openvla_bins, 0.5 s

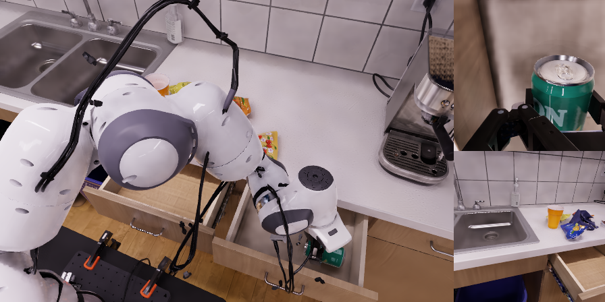R 263 282 871, 24 67 70, 35 -73 58, 58. Camera 942, 0 -64 -77

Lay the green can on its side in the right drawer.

128 135 137 127 127 129 51
